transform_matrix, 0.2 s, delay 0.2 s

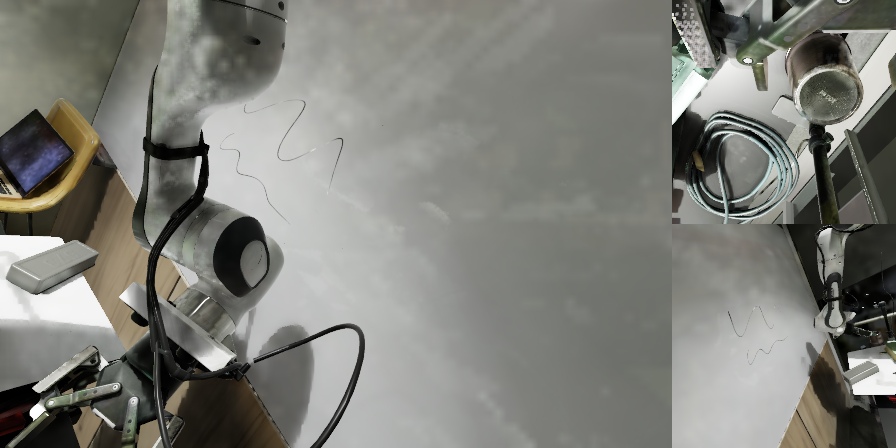R 281 -257 83, -75 -34 -57, 43 -90 -2, 89. Camera 146 -447 510, 84 49 -25, 54 -65 53
matrix: 0.509 0.428 -0.747 0.281 0.259 -0.903 -0.342 -0.257 -0.821 -0.019 -0.571 0.083; gripper: 0.089

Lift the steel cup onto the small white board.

matrix: 0.521 0.422 -0.742 0.258 0.244 -0.907 -0.344 -0.273 -0.818 -0.002 -0.576 0.036
